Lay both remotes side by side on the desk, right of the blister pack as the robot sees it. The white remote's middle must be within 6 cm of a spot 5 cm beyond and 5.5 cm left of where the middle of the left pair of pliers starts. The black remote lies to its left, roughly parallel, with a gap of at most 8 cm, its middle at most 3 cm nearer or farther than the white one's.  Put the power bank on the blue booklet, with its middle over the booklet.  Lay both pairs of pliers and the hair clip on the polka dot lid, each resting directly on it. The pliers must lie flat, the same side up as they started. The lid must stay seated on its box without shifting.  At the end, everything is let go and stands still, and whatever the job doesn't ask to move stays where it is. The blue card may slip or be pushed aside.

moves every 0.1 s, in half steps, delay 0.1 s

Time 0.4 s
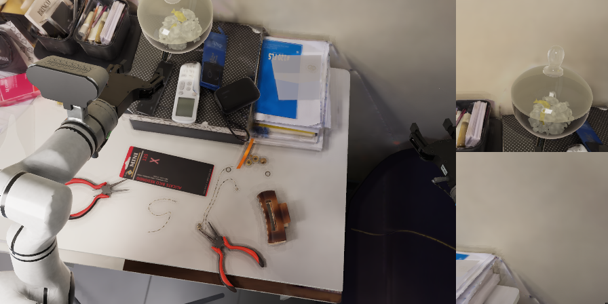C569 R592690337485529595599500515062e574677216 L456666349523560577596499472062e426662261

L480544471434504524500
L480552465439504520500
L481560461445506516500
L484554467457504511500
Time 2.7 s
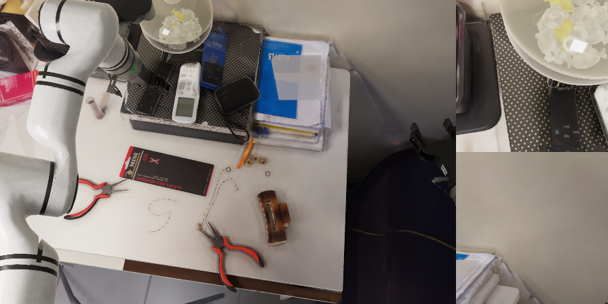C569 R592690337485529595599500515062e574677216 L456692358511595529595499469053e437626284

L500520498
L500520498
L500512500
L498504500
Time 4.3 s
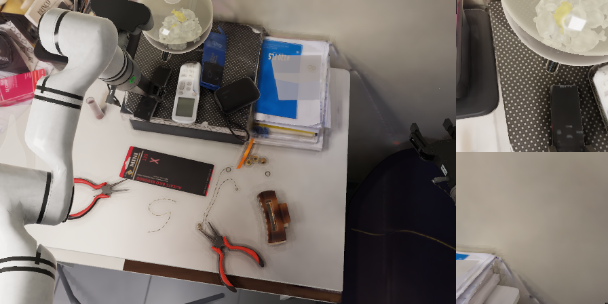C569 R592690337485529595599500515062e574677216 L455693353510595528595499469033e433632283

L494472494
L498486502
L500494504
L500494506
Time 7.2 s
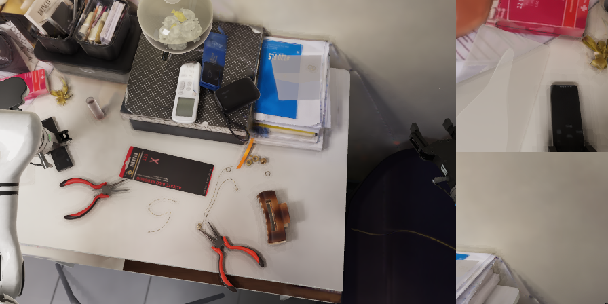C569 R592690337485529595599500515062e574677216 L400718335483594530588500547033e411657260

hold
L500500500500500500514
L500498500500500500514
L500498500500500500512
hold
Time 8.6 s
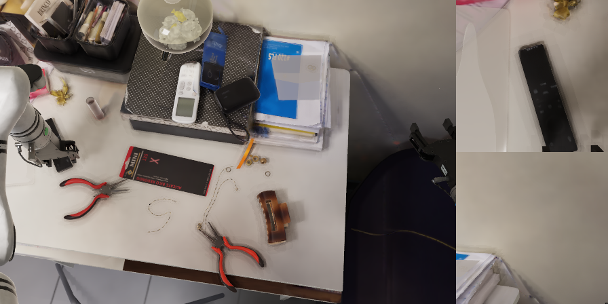C569 R592690337485529595599500515062e574677216 L408712322495600498600505508046e411643270

L522492477496578496500
L516498477504584496500
L514502473504582498500
L514502475504582498500
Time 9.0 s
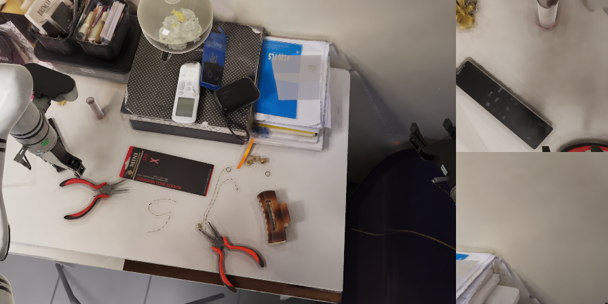C569 R592690337485529595599500515062e574677216 L413711319497600500590503456046e409642270

L512502477504582496500
L512506473502576496500
L514508471500570498500
L522514465496554502500
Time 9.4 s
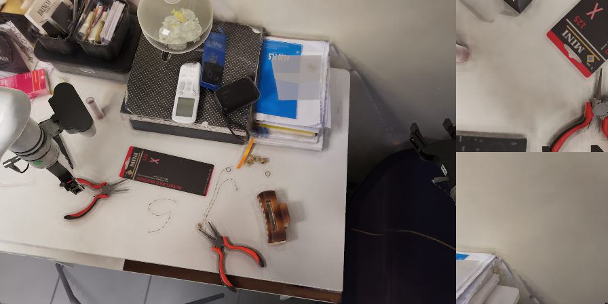C569 R592690337485529595599500515062e574677216 L416711314500600503549503413046e404645264

L527520462494538504500e491502489
L520516475496520502500e492500493
L502504494
hold
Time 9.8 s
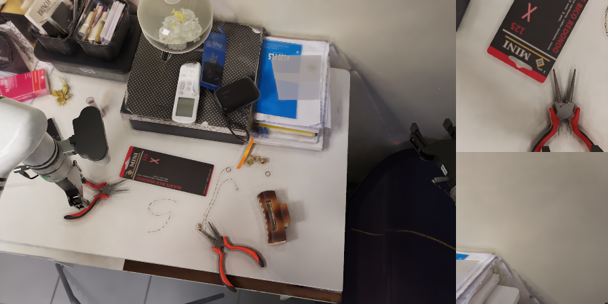C569 R592690337485529595599500515062e574677216 L420714308500600500528501404046e403646262

hold
hold
L522512507503500492500
L545522513503500484500
L544528507501500488500
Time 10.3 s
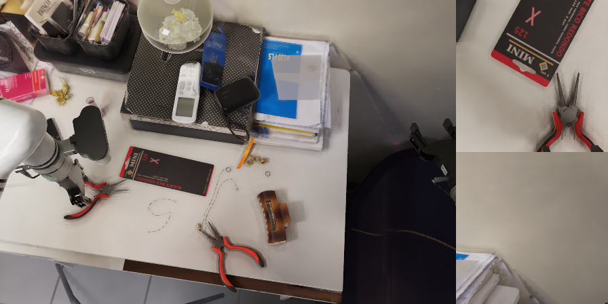C569 R592690337485529595599500515062e574677216 L424716310504600503528501404046e403647262

L530528504
L514518501
L508506501
hold
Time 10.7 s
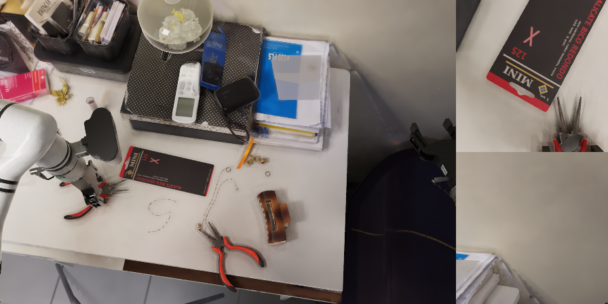C569 R592690337485529595599500515062e574677216 L427719311506600502528501404046e405649262

hold
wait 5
L500500500500500500460
L500500500500500500460
L500500500500500500467
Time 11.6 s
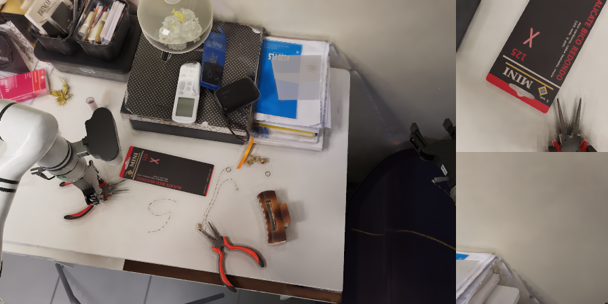C569 R592690337485529595599500515062e574677216 L428719311506600502528500404033e405649262

L500500500500500500468
L500500500500500500468
hold
L500474500
L500446502
L503428516
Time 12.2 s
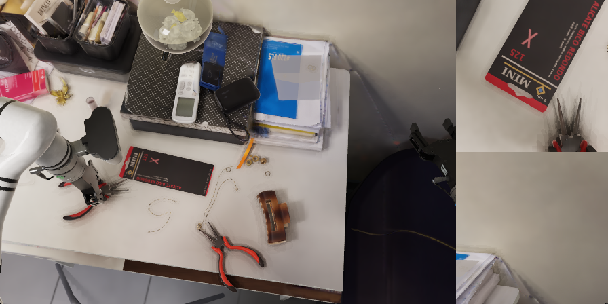C569 R592690337485529595599500515062e574677216 L428715310506600502529500404033e405647264

L506424522
L510434527
L508446527
L505470516e497466514
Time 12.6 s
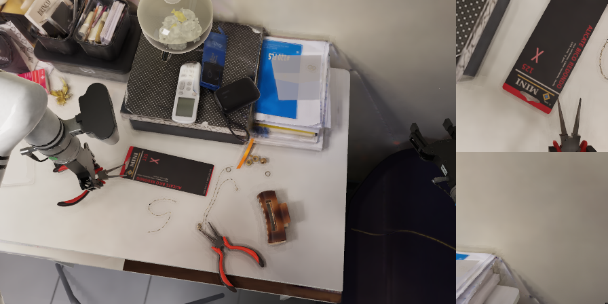C569 R592690337485529595599500515062e574677216 L430702315506600502528500404033e406640268

L502488506e492480503
L496496502
L498496502
L498498500
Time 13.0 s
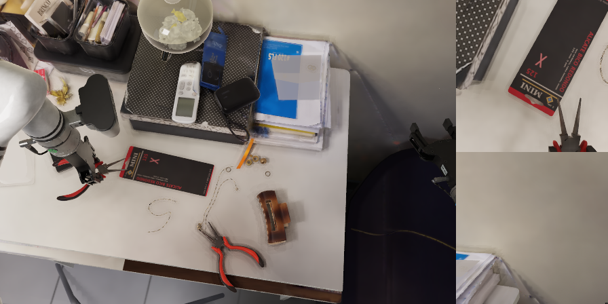C569 R592690337485529595599500515062e574677216 L430701316506600502528500404033e406637270

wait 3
L510490527504482496490
L523480552509462493490
L539470581513444491490
L548466595515434489490
L553462604517432487490
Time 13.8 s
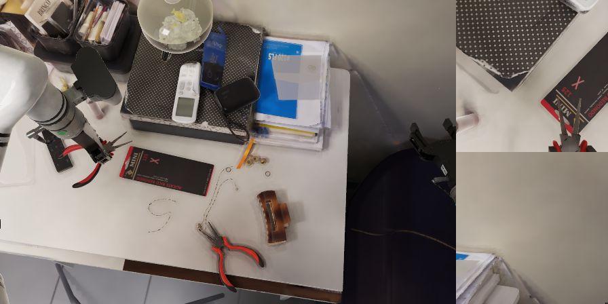C569 R592690337485529595599500515062e574677216 L435695330509599514564505423033e412634274

L553462604517430487490
L553462604517430487490
L555462604517432487490
L550468592517436487490
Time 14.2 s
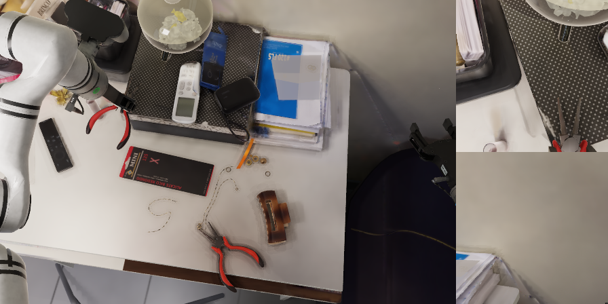C569 R592690337485529595599500515062e574677216 L444688352506595530595504469033e423629281

L547472581517438489490
L530508554508466495490
L522538534
L507546515
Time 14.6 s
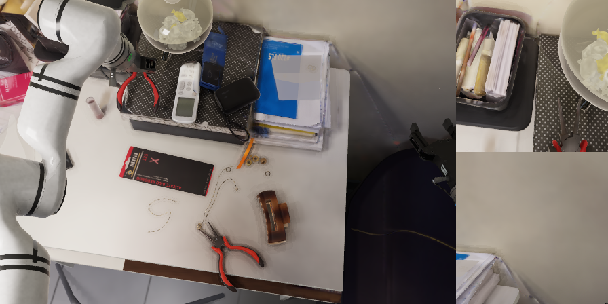C569 R592690337485529595599500515062e574677216 L450688364502592538600500496033e433626284

L503532508
L504526506
L500528504
L500520500
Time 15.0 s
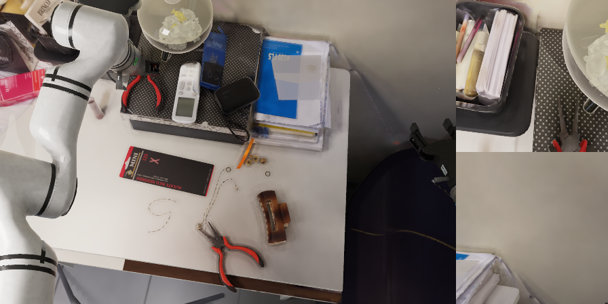C569 R592690337485529595599500515062e574677216 L451693366502592538600500496032e436627284

L500510498
L500506498
L500504498
L500504498
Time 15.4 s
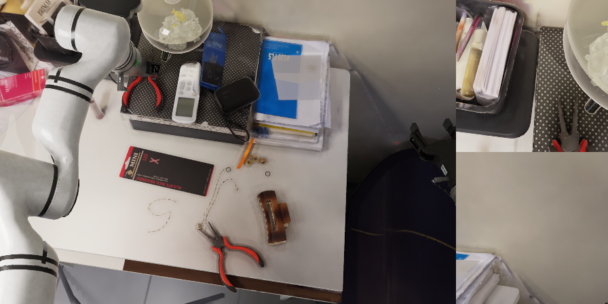C569 R592690337485529595599500515062e574677216 L451694366502592538600500496032e436627284

L500504498
L500504498
L500504498
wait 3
L498500498500500500514
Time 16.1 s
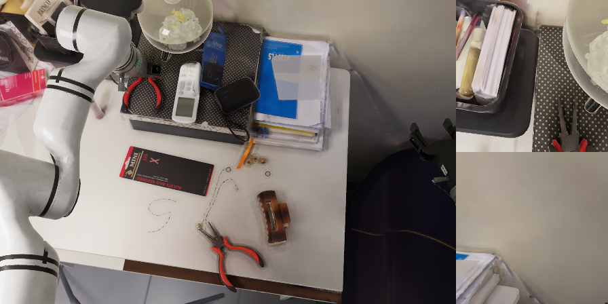C569 R592690337485529595599500515062e574677216 L451694366502593538600500495032e436627284

L500498500500500500513
L500496502500500500511
L502496504
L500496504
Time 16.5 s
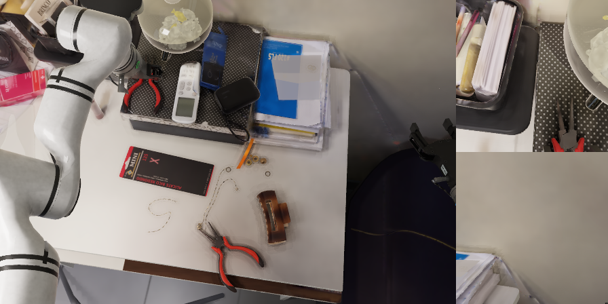C569 R592690337485529595599500515062e574677216 L451695366502593537600500495044e436627284

hold
hold
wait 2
L503476488500500500518
L505450478500500500518
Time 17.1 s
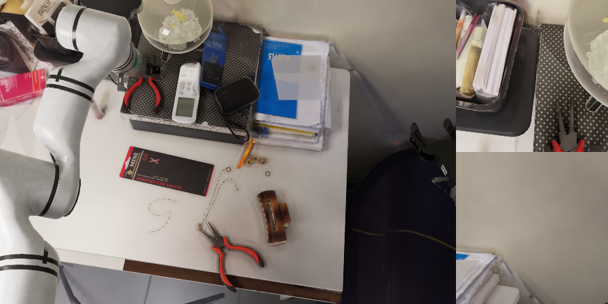C569 R592690337485529595599500515062e574677216 L451693365501593537600500496050e436626284

L537438452496504500512
L565440426490504501500
L584476418488508501500
L588508418488508501500
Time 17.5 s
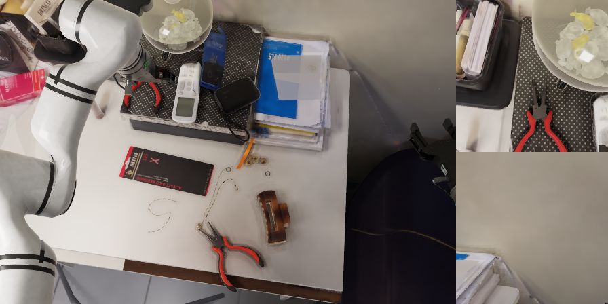C569 R592690337485529595599500515062e574677216 L459683355502594533600500495062e436626284

L569530431490506501500
L552530449496504500500
L526520474
L509510489
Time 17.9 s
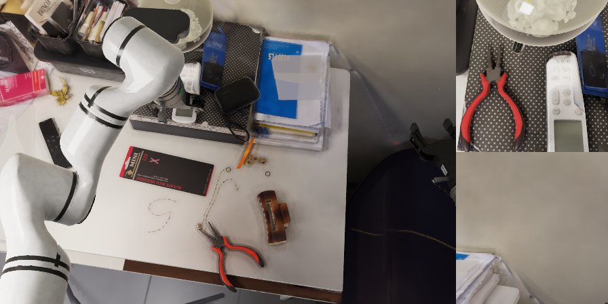C569 R592690337485529595599500515062e574677216 L472687343503596528600499492062e440631283

hold
hold
hold
L501522510
L502542522498496500500
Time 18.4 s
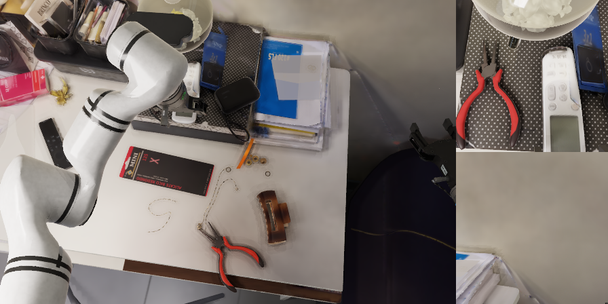C569 R592690337485529595599500515062e574677216 L472688343503596528600499492062e441632283

L501542520
L503528516
L503512508
L502504502
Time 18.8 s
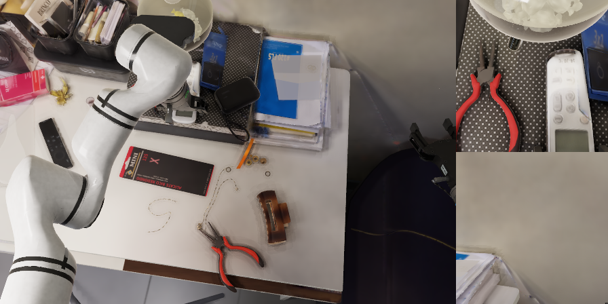C569 R592690337485529595599500515062e574677216 L473695346502596527600499494062e443633283

hold
hold
L500500500500500500460
L500500500500500500460
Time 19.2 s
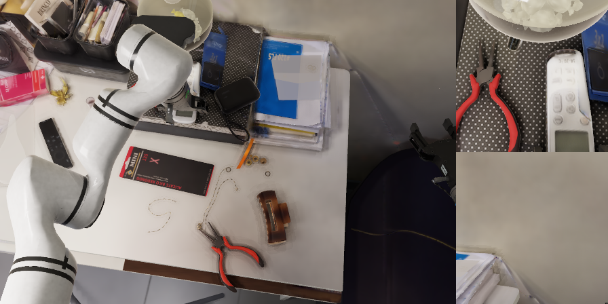C569 R592690337485529595599500515062e574677216 L473695346502596527600499494056e443633283

L500500500502500500460
L500500500500500500460
L500500500500502500460
L500500500500500500460
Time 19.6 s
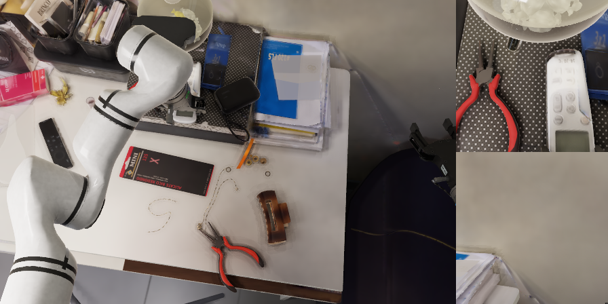C569 R592690337485529595599500515062e574677216 L473695346502596528600499494047e442634283

L498492466
L497486432
L496478416
L494470411
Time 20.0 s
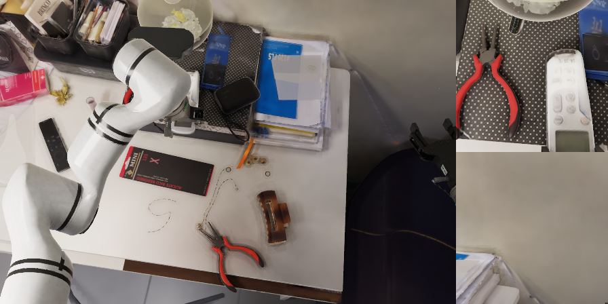C569 R592690337485529595599500515062e574677216 L472692335502596527600499495047e439638281

L495466423
L496468436
L498480466e484490503
L501494490e484488503
